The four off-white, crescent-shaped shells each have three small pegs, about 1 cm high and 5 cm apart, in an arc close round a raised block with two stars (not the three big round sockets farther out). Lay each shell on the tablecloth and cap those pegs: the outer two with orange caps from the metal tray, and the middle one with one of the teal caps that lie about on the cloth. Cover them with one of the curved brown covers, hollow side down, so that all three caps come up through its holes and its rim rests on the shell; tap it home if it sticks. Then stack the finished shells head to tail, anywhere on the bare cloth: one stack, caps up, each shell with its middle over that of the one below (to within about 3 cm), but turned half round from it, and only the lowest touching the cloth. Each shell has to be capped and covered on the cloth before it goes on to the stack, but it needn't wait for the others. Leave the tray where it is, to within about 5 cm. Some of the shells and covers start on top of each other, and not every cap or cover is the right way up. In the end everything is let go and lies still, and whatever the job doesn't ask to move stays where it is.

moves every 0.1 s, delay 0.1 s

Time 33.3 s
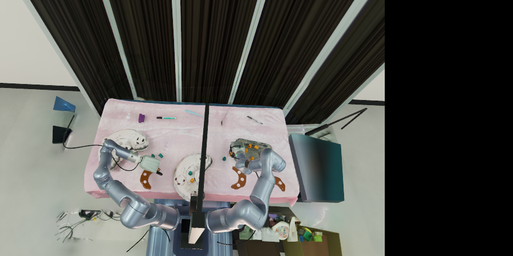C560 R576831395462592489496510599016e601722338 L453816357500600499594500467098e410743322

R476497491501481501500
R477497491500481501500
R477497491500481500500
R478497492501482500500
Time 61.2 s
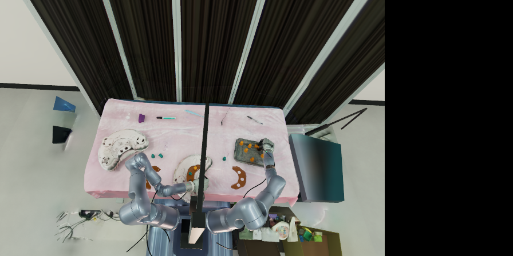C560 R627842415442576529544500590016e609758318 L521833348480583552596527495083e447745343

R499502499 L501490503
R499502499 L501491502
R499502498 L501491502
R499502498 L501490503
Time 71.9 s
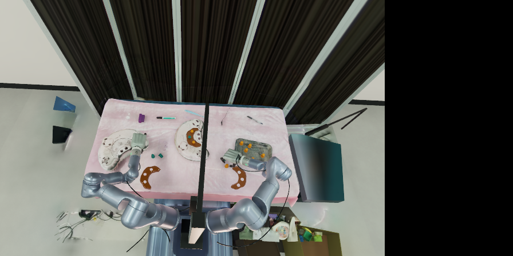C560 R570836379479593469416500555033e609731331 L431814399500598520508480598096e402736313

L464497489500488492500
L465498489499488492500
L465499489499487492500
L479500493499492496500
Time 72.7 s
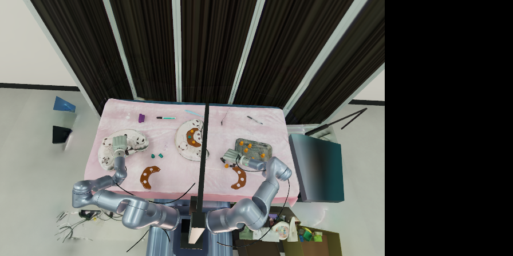C560 R570836379479593468416500555033e609731331 L408811394512597521478482596096e397731303

L489501495499496497500
L490503495499496497500
L488503495499496498500
L490503496499497498500
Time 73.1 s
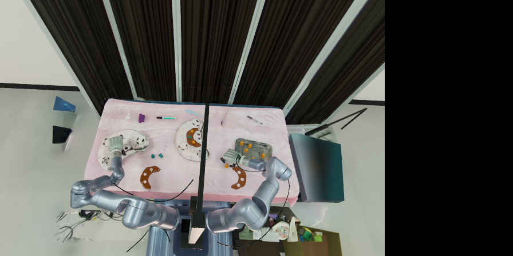C560 R570836379479593468416500555033e609731331 L404810392514597522472483594096e397729302

L493502496500498498500
L496505497
L498508497
L500510497
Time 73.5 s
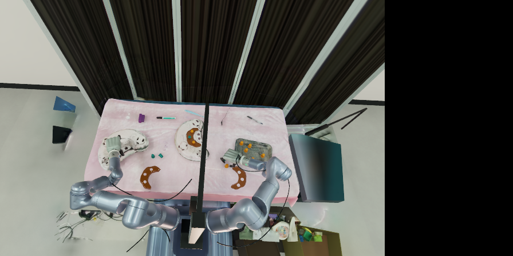C560 R570836379479593468416500555033e609731331 L401811392515596523469483594096e396729301

L500509497499499499500
L500507497
L500504498
L500503498
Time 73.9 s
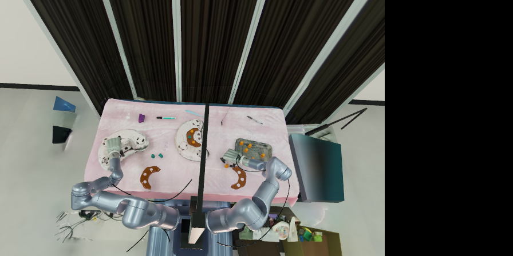C560 R570836379479593468416500555033e609731331 L401813392516596523469483594096e397731301

L500503498
L500503498
L500503498
hold
hold
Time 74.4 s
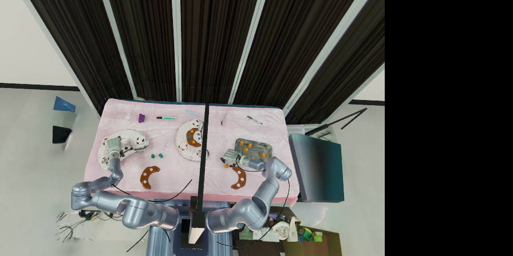C560 R570836379479593468416500555033e609731331 L401814392516596522469484594096e397731301

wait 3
L499503499
L498506498
L499512498
L500516498
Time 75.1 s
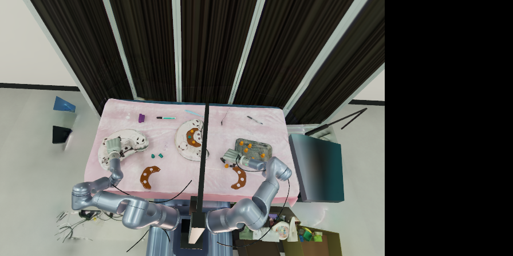C560 R570836379479593468416500555033e609731331 L400815392516596523468483593096e397733301

L502517498
L501516498
L501511499499499500485
L501505499499499500485
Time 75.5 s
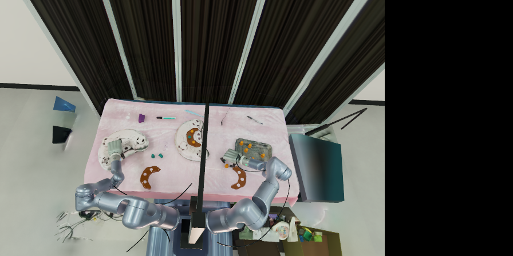C560 R570836379479593468416500555033e609731331 L400821391516596522468484593091e398737301

L501502500500500500492
L500503500
L500502499500500500490
L500501499500500499491
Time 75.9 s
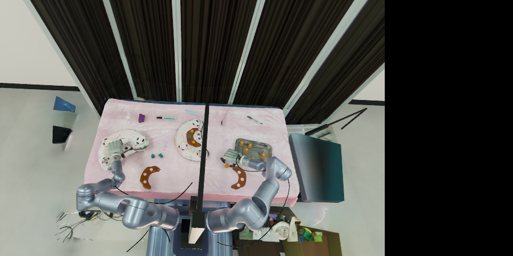C560 R570836379479593468416500555033e609731331 L400822391515596522467484593075e398739302

L501501499500500499480
L501500499500501500482
L500498499500501500483
L500495500500500500484
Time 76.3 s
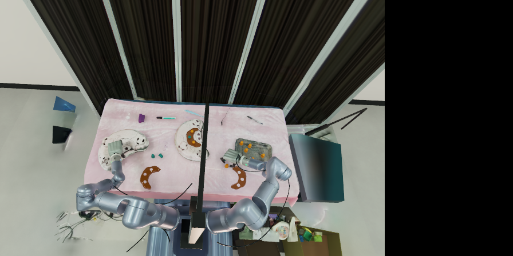C560 R570836379479593468416500555033e609731331 L401822391516596522468484593070e398738301

L500485500500500500484
L499476501
L497482503
L498493502
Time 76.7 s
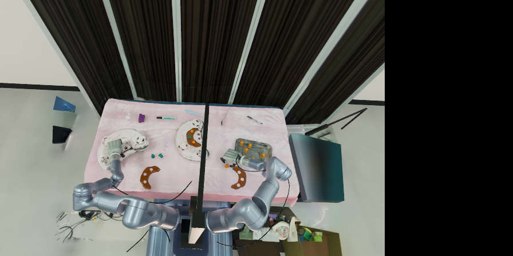C560 R570836379479593468416500555033e609731331 L401817390516596521468485593070e397734301

L501498501
L500498501
L499498502
L499498502
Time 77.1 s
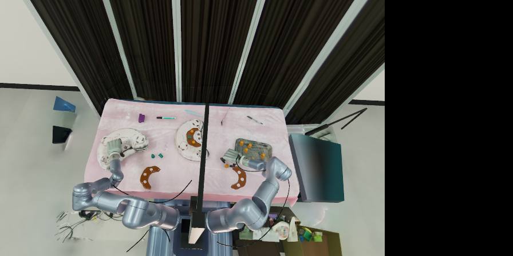C560 R570836379479593468416500555033e609731331 L401817391516596521468485593070e397733301

L500498501
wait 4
R501505500 L500485500
R501510500 L501471500
R501513499 L504472499500501500490
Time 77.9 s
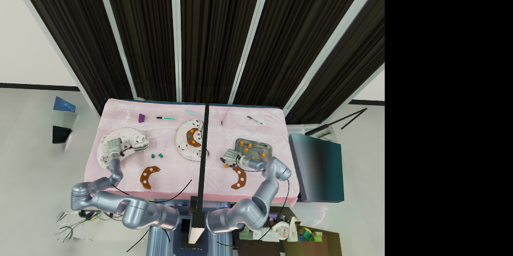C560 R570837379480593468416500555033e609732331 L401812391516596522468485594070e397730300

R501513499 L509482495500503500490
R501508500500500500474 L520493489499507500490
R501503500500500500474 L525499485499509500490
R501500500500500500492 L529504483499509500490
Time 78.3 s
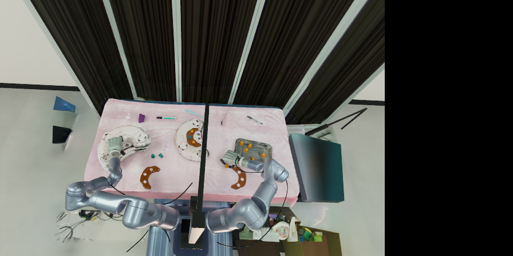C560 R570841379480593468416500555020e608736331 L407805388518596521475484595070e395723299

L529507482499509500490
L529508483500510500490
L529508483500510500490
L531509482499510500490
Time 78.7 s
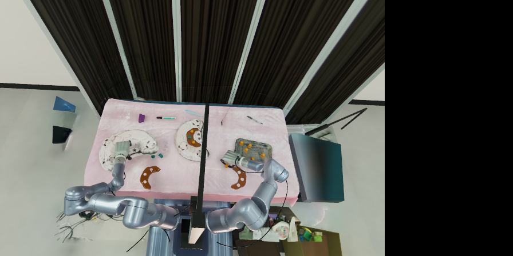C560 R570841379480593468416500555017e608737331 L419807382520596518488484598070e395725295

L532509482499510500490
L531508483499510499490
L531508483499510499490e500505499
L531508483499510500490e501506501
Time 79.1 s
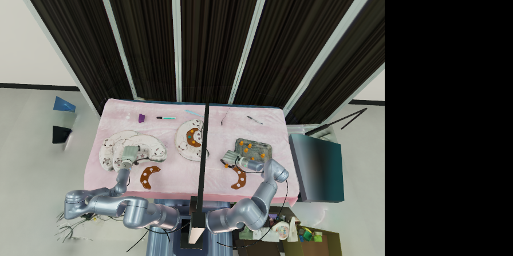C560 R570841379480593468416500555017e608737331 L431810375523596514503485599070e395728292

L532508483499510500490
L532507484500510500490
L531508483499509499490
L531507483499510499490
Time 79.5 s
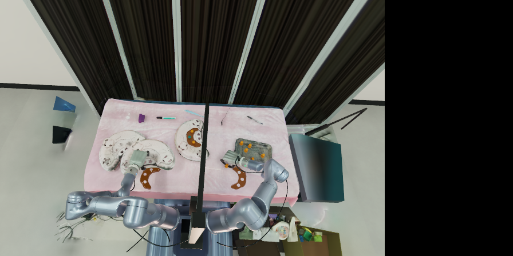C560 R571841379480593468416500555017e608737331 L444812368524596511517485597070e395731292

L531507483499510500490
L532508482499510500490
L533508482499510499490
L533507483500510499490
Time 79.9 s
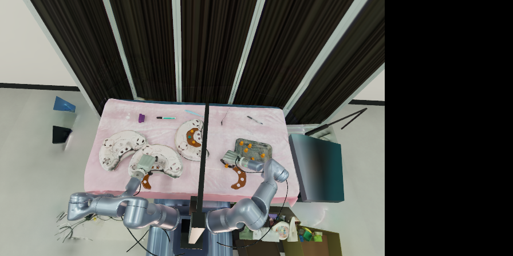C560 R571841379480593468416500555017e608737331 L456815361525597507530486594070e396735292

L533506483500510499490
L533506483499511499490e504510509
L533507483499511499490e504510511
L533507483499510500490
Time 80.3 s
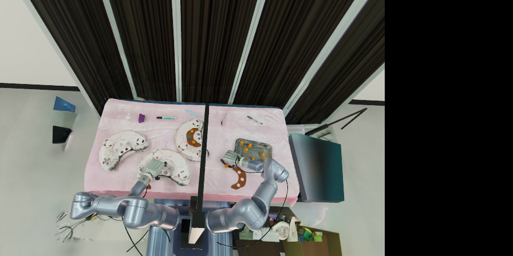C560 R571841379480593468416500555017e608737331 L468818355527596503543486589070e397739294

L532507483499510500490
L533506483499510499490
L533506483499511499490
L533507483499511499490
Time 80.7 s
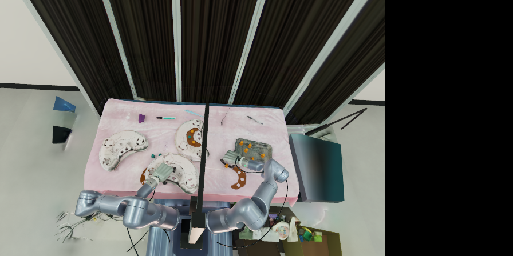C560 R571841379480593468416500555017e608737331 L481820348527596498555486582070e399744297

L532507483500510500490
L532507482499510500490
L533507482499510499490
L531510483499510499490
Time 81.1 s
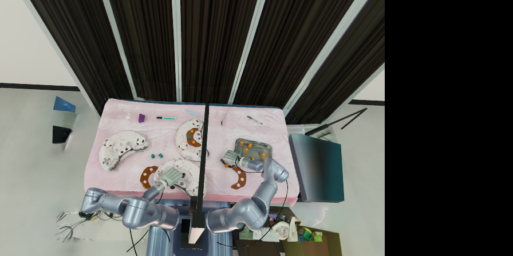C560 R571841379480593468416500555017e608737331 L493823342526596495567486573070e403750301

L527512484499509499490
L517509490499506500490
L509512494
L504516497
